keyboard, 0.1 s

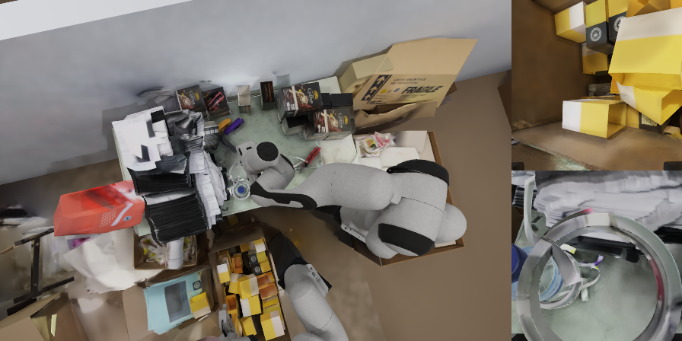R -37 960 91, -28 95 -12, -40 0 92, 72. L -134 1151 -596, -14 82 56, 19 57 -80, 78. Camera 1137, 1 100 9, 100 -1 0

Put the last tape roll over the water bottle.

R> a1 s9 x2
